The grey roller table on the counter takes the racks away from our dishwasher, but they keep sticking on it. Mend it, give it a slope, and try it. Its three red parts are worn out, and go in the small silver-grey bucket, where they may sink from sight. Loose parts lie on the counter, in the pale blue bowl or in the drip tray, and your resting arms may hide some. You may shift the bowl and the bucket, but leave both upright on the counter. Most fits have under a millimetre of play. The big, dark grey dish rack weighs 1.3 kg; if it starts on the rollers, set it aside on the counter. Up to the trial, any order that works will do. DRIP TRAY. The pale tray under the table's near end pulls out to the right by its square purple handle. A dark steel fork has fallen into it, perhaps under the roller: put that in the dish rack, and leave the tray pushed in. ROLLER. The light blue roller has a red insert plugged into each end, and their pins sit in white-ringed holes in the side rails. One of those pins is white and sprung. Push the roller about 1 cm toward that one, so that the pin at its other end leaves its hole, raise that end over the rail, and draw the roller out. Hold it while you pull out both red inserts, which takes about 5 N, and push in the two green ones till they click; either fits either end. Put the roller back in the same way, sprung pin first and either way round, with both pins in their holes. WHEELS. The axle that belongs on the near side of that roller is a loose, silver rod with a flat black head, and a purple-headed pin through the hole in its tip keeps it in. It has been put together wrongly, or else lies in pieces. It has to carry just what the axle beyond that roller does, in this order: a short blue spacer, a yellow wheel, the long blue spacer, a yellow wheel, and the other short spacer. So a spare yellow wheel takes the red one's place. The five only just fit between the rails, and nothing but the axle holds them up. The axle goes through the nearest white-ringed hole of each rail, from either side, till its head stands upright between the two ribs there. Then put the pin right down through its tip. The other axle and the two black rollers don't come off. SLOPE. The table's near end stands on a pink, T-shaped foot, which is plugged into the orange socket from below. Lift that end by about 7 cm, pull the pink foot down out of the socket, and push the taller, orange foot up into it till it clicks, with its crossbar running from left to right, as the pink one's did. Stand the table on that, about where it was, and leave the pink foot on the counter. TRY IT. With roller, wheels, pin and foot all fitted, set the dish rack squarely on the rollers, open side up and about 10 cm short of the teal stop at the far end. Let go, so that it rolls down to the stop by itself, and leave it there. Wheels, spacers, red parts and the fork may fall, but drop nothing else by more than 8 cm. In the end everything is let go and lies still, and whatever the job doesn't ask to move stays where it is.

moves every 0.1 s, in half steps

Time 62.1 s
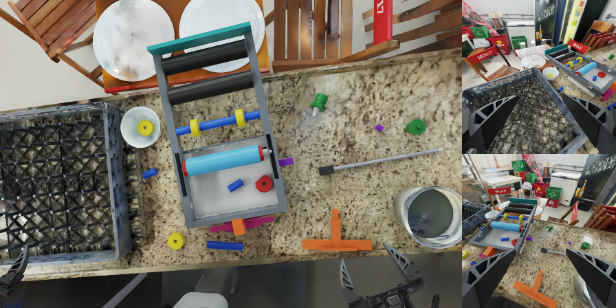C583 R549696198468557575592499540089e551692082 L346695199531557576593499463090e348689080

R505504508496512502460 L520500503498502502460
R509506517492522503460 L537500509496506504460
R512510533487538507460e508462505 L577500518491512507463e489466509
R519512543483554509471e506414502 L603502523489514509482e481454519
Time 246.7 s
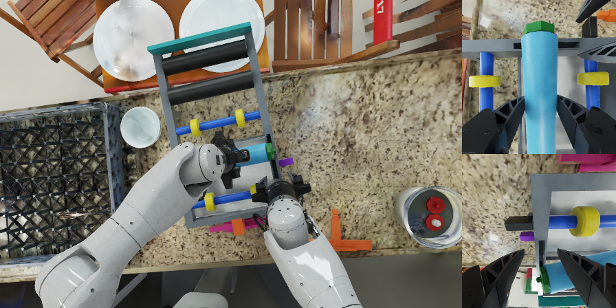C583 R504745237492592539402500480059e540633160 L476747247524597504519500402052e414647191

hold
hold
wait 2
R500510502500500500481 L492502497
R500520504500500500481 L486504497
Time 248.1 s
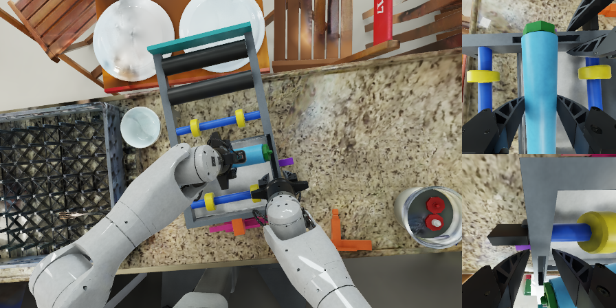C583 R503754238491591539402499480040e540637167 L473748247524597504518500402052e412646192

R502498502 L496500500
R502498502
hold
hold
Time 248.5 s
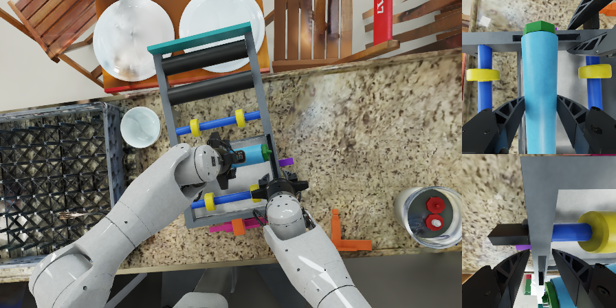C583 R503754238491591540402499480040e540637167 L473748247523597504518500402052e412646191

R502498502500500500460
R502498500500500500460
R500500500500500500474
R500500500500500500477
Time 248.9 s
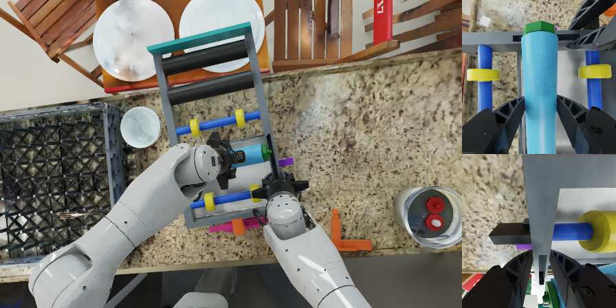C583 R503754239491591540402500480024e540637167 L473748247523597504518500402052e411646192

R502498500500500500477 L492502499
R504498502500500500477 L484502497
R504500502 L482502497
R506500502 L484502497
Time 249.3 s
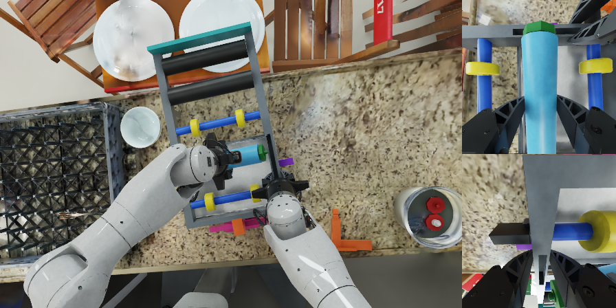C583 R503754239491591540402500480024e540637167 L470749246523597504519500402052e410645191

R506498502 L484502497
R508498503 L484502497
R508500503 L490502497
R506500502 L492502499
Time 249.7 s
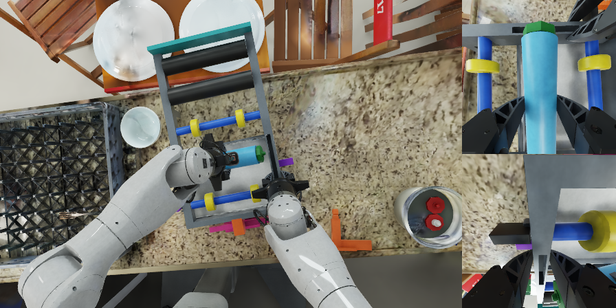C583 R503754238491591540402499479024e540637167 L469749246524597505518500402052e408645191

R506498502 L492504499
R508498503 L492504499
R508500503 L492504499
R508500503 L492504499
R508498503 L492504499
R506498502 L492504499
R508500503 L492510499497500508490
R508500503 L492518499497500514490
R506498502 L494524500497500520490
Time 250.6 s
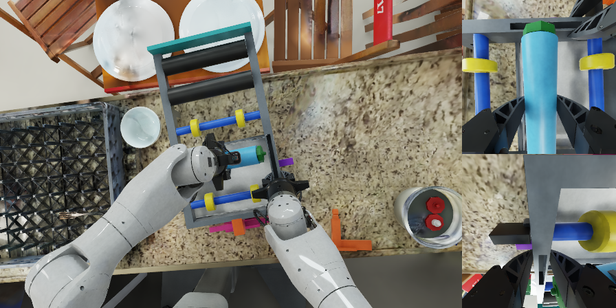C583 R503754238491591540402499479024e540637167 L469750246521598504518500402052e411646191

R506498502 L494526500497500520490
R508500503 L496522500497500516490
R508500503 L498520500497500514490
R508498503 L498512500499500508490
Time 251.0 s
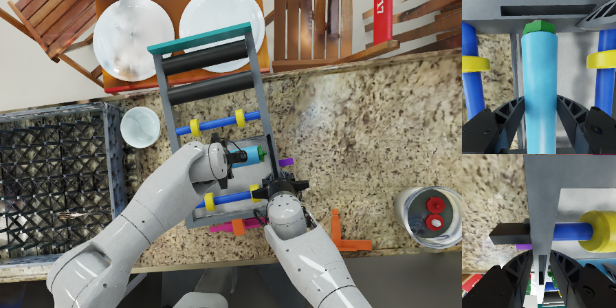C583 R503754238491591540402499479024e540637167 L469754246509600501518500402052e418650192

R508498503 L498506500e498508506
R506500502 Le492504505
R506500502
R506498502
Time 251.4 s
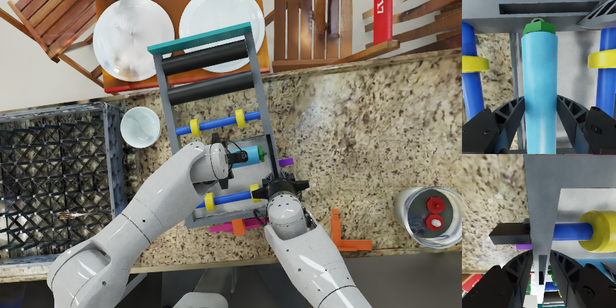C583 R503754238491591540402499479024e540637167 L469754246508600501518500402052e418651193

R506498502
R506500502
R506500502
R506498502 L500504502500498504490
R504498502 L504506502
R504498502 L510504503
R504498502 L512500501
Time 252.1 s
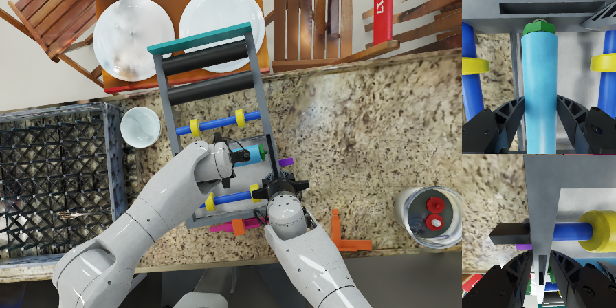C583 R503754238491591540402499479024e540637167 L470755246507600501519500402052e419652193

R502498502 L512500501
L514500503500502498490
L510500501
L506500500
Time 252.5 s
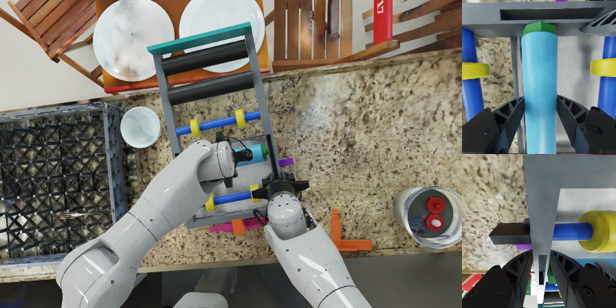C583 R503754238491591540402499479024e540637167 L471755247507600501519500402052e420653193

L504500500
L504500500e492504505
L504500500
hold
hold
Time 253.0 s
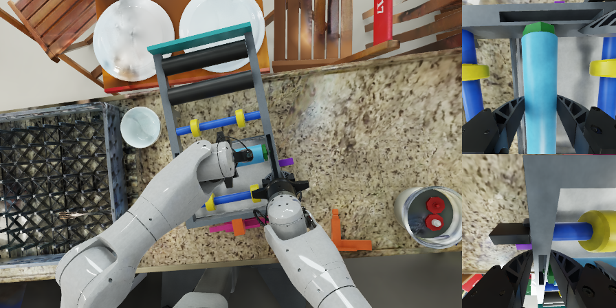C583 R503754238491591540402499479024e540637167 L472755247507600501518500402052e419653193

hold
R500500502 L506500500
L510498501
R498498502 L512498501
R496498502 L514500501
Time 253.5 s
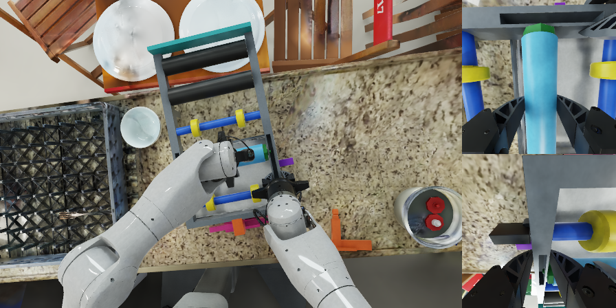C583 R503754238492591540402500480024e540637167 L472755247507600501519500402052e420654193

R496500502 L512500501
R496500502 L510498501
R496498502 L510498501
R496498502 L510498501
R496500502 L510498501
R496500502 L510498501
R496498502 L510498501
R496498502 L510498501
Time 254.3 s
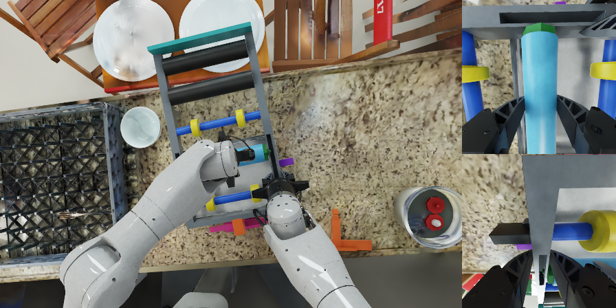C583 R503754238492591540402500480024e540637167 L472755247506600501519500402052e421654193

R496500502500500500519 L510498501500500498517
R496498502500500500519 L510498501500500498517
R498480496500500500515 L504478498500502496513
R505464486 L495458492
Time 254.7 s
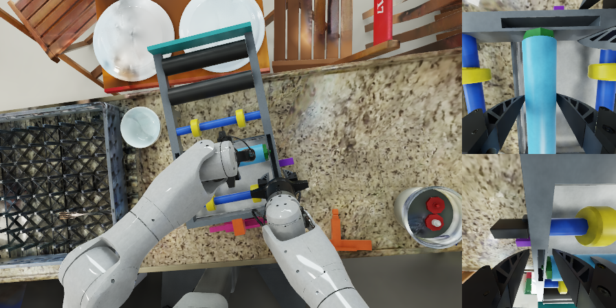C583 R503750239492591540402500480041e540636165 L473752247507600501518500402067e419652193

R526458478494526506500 L458434495500504500500
R544462469487550509500 L426424495502508500500
R550480468483562511500 L394434494502510500500
R550494470481570511500 L374450491500514502500
